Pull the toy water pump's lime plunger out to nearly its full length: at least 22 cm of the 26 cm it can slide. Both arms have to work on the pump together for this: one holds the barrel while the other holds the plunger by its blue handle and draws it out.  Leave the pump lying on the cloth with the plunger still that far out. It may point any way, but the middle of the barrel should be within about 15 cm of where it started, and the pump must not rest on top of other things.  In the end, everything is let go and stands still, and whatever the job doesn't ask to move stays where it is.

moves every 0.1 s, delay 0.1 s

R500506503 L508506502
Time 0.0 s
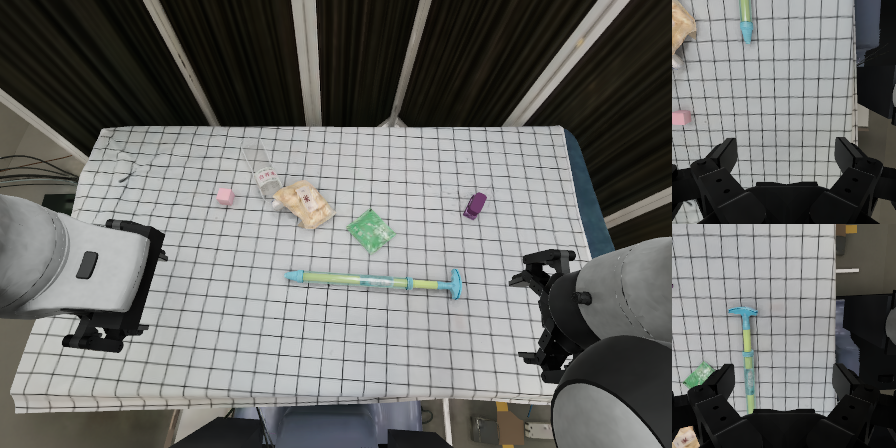C568 R564610259500600500494500400085e554525141 L437608266500600503492503400085e429526147

R501512505 L515513504
R501524511 L530525509
R502530514 L537531512
R502536517500500500492 L544536514499499500492
R502537517500500500492 L545537514499499500492
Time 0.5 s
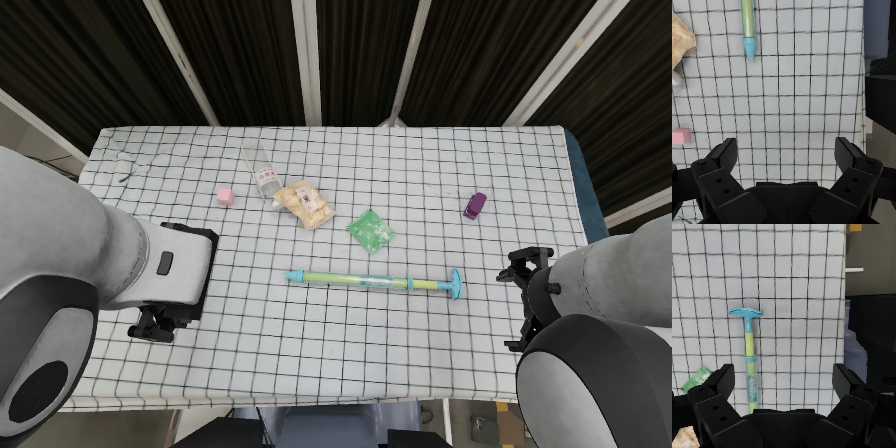C568 R564621263500600500494500400082e555522150 L452620270500600503493503400083e431522157

R503537518500500500491 L546538515499499500491
R503536518 L546537515
R503536518500499500494 L546537515499499499494
R503537518 L546537515
R503537518500500500495 L546538515499500500494
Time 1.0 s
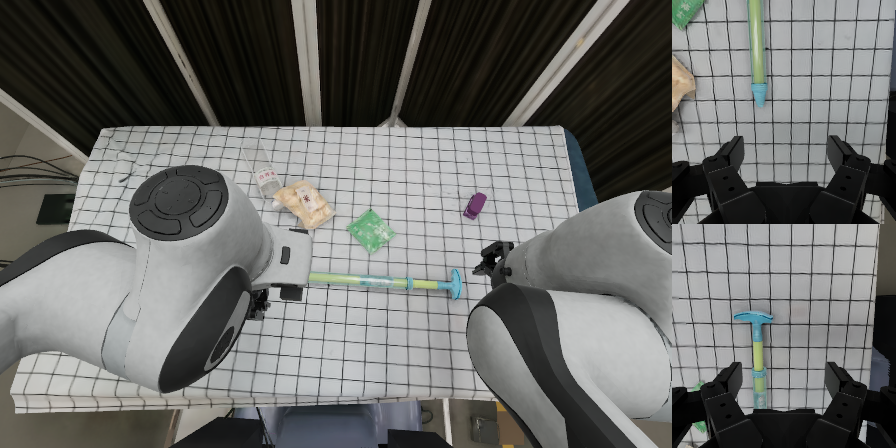C568 R565641272500600500494500400070e557518170 L475640277500600501494501400070e437519181

R503536518 L546537515
R503536518500500500494 L546537515500499500494
R503536519 L545537516
R503533517500500500495 L539534514499499500494
R503529515 L536530513
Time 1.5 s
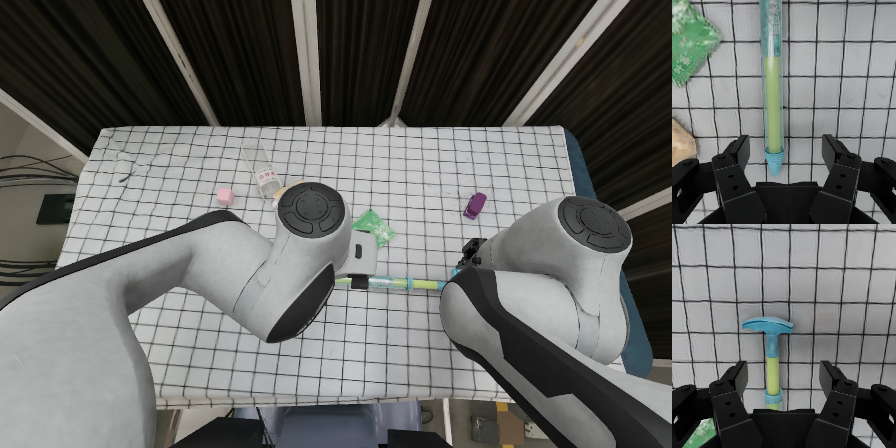C568 R566660280500600499494499400062e559519191 L498660284501600500494500400063e445523207

R502519510 L525519510
R501513508 L517513507
R501505504 L506505503
R501502502 L501502502
hold
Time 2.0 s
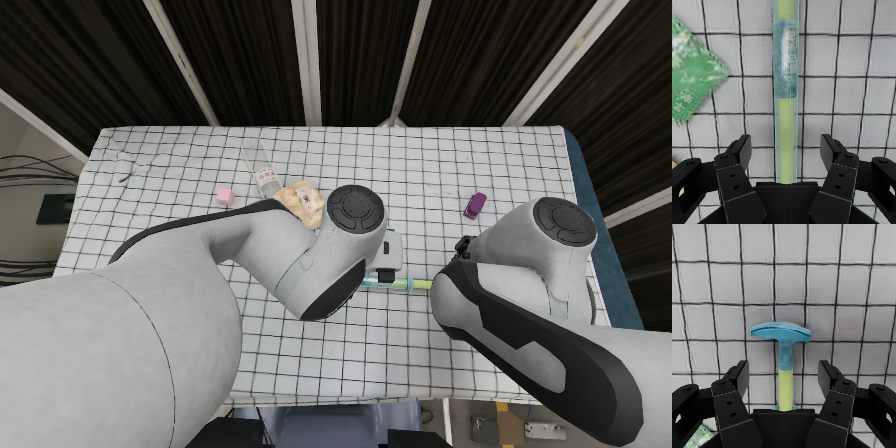C568 R567666283500600499494499400061e559522202 L506666287500600500494500400061e449528218

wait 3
R499507499 L497506500
R497513498 L494512499500501501500
R497523498 L495522500
R498527499 L499527501
R499524501 L502525501
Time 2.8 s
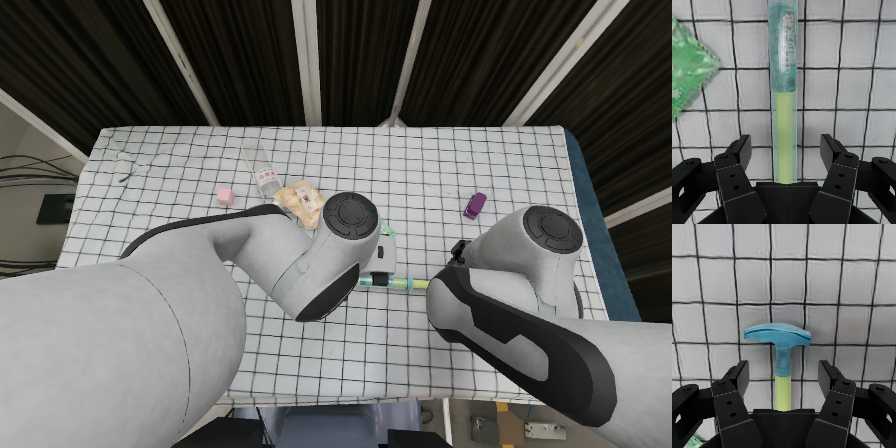C568 R566673282500600499494499400061e560524206 L504673286499600499493499400061e450530221

R499519502 L501519501
R499510502501500500483 L501511502501500500491
R499508501500500500483 L500508502501500500491
R499504500500500500460 L501505501500500500460
R499502500500500500460 L500502500500500500460
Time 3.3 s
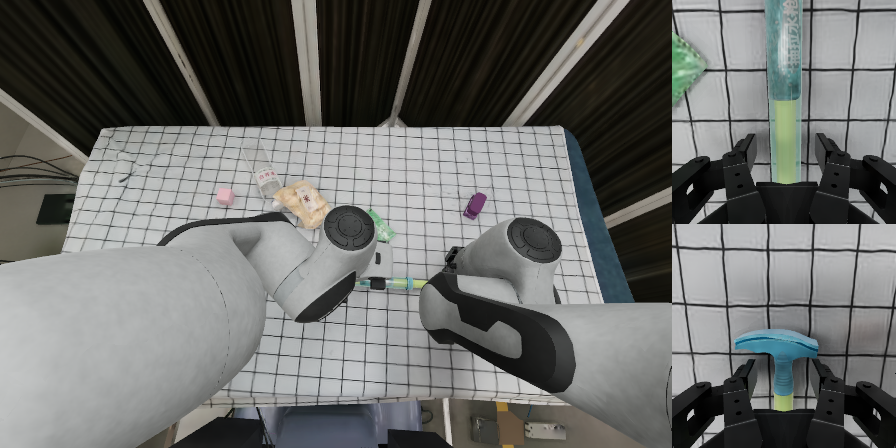C568 R566680282500600500494500400044e560527213 L504680286500600500493500400049e452533226

R499500501500500500460 L501500501500500500460
R499500500500500500463 L500500500500500500460
R499500500500500500473 L500500500500500500469
R499500500500500500482 L500500500500500500474
R499500500500501500484 L500500500500500500474
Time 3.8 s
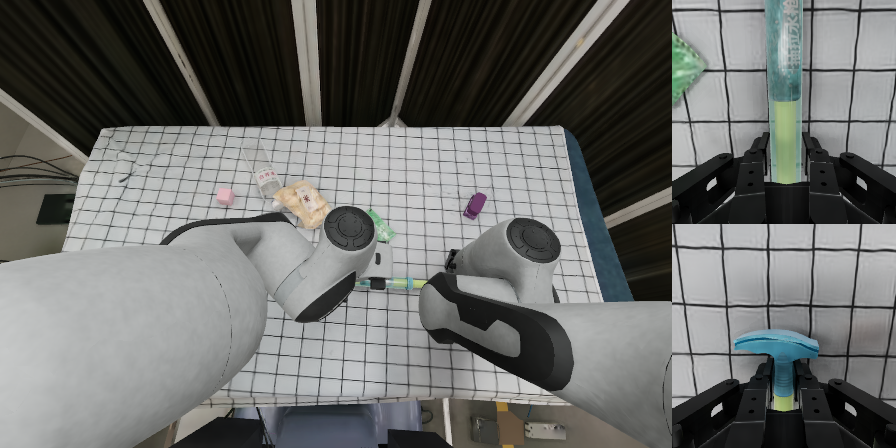C568 R566680283500600500494500400016e561527213 L504680286500600500494500400026e452533226

R499500500500500500484 L500500500500500500474
R505497500500500500484 L500497500
R512494500 L499494500
R528494500 L497493500
R540495499 L496495499
R552499499500499500490 L494498499499499500490
R555500501 L494499499
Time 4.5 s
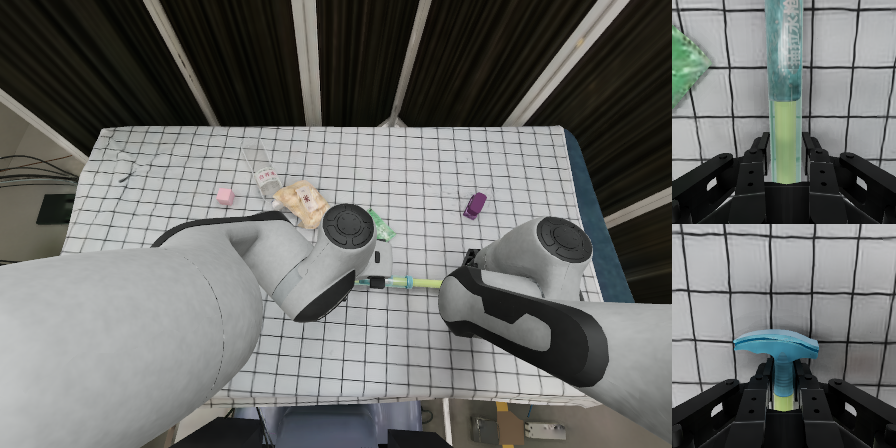C568 R580678282500600500495500400016e565527212 L503678287500600500494500400026e452533225

R557500502500498500490 L493500499499498500490
R556500503 L493499499
R555500503500498500490 L494499499
R556500504 L494499499500498500490
R548501504 L494501499
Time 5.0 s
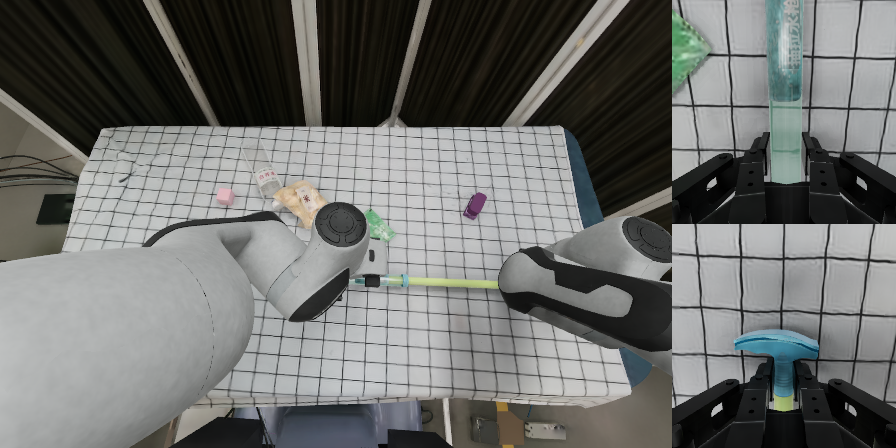C568 R609678283500600500497500400016e573530214 L501678287499600500496500400026e451532225

R540503504500499501490 L495503499
R524505503 L496504500
R515505503 L498506500
R505503501 L499504500
R502501501
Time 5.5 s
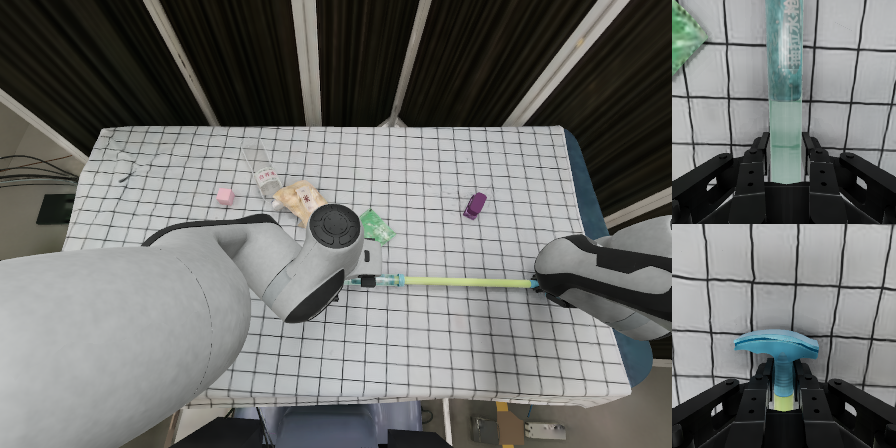C568 R621680284500600500498500400016e579533217 L499680287500600500498500400026e451533225

hold
hold
hold
hold
hold
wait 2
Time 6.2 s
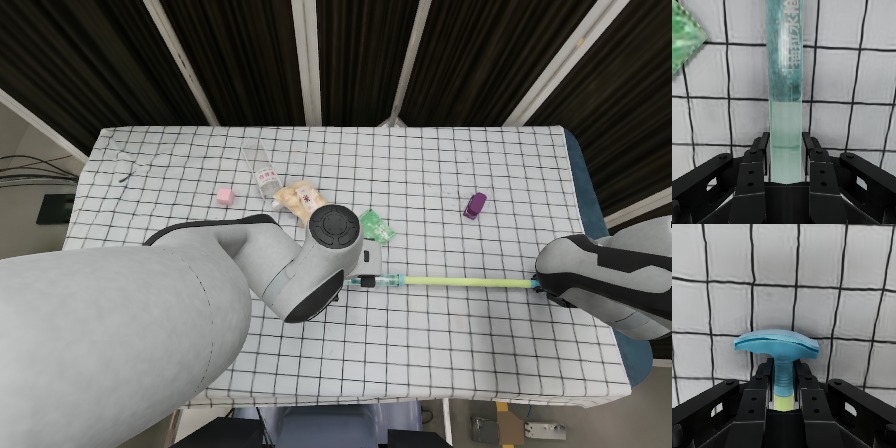C568 R621680284499600500498500400016e580533217 L499680287500600500498500400026e451533225

hold
R500499501500500500539 L500500499500500500529
R500499501500500500539 L500500499500500500529
R500499500500500500538 L500499499500500500529
R499500497499499500529 L501498501500499500521
R499494498499499500519 L501493502500499500513
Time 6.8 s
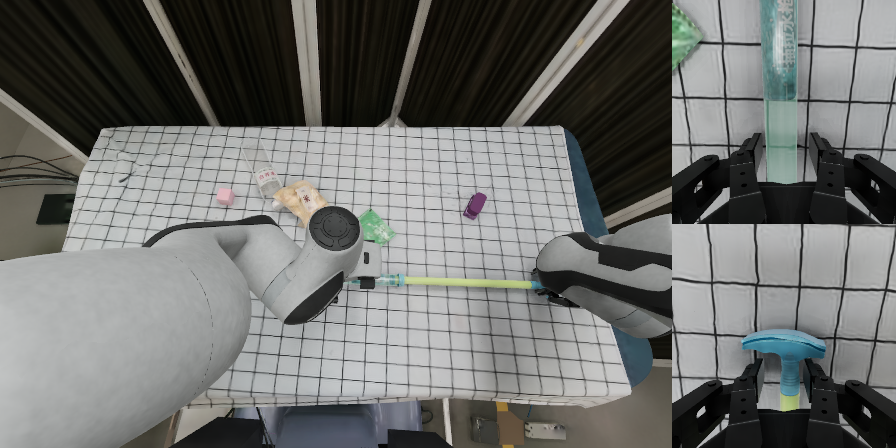C568 R621680285499600500498500400045e579533216 L499679286499600500497500400051e451532224

R500488499500499499510 L501490500
R500472499 L501473500
R499461498 L500460499
R499453497 L498452499
R499453498 L499454498
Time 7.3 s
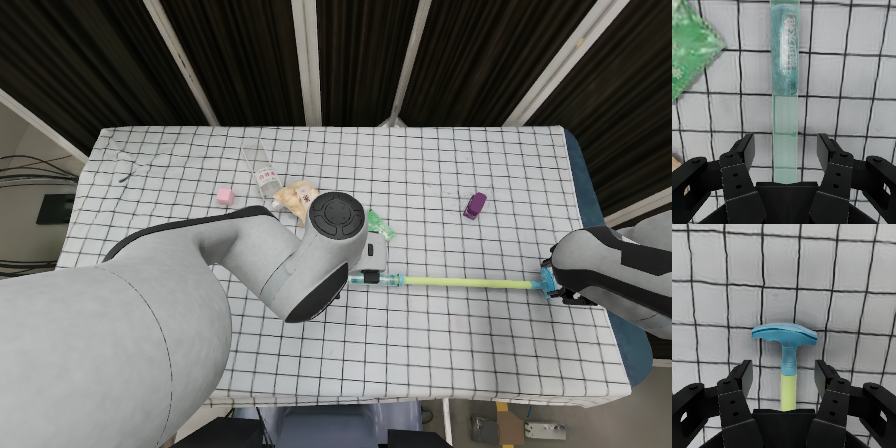C568 R622665285500600501499501400055e576528210 L499664287499600501497501400055e448527217

R499468497 L500469499
R499479498 L500479500
R500493499 L500493500
R501497499
hold
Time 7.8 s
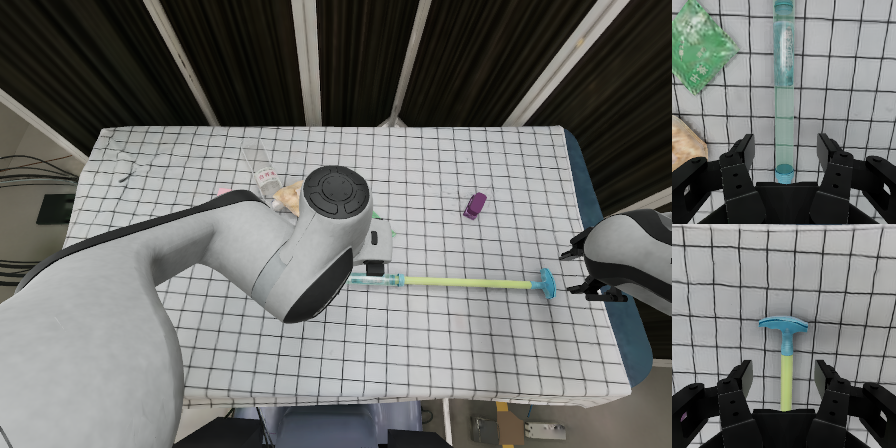C568 R622655285500600501499501400055e572524202 L499655287499600500497500400055e446523208

hold
hold
hold
hold
hold
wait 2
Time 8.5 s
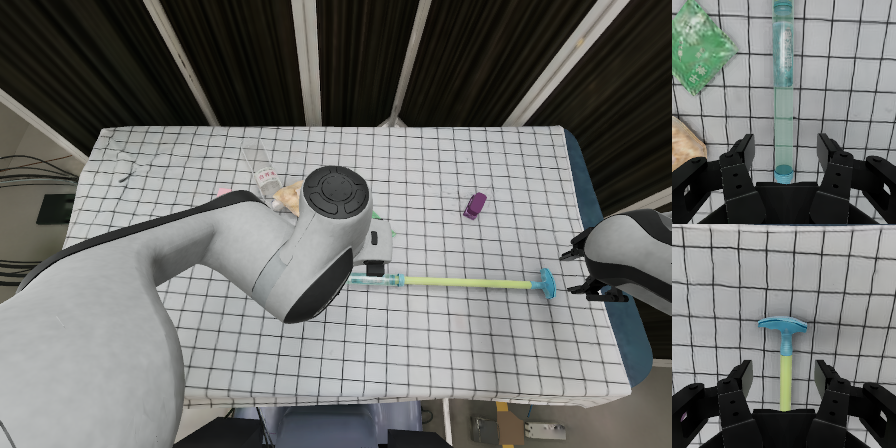C568 R622655284500600500499500400055e572524202 L499655287499600500498500400055e446523208

hold
hold
hold
hold
hold
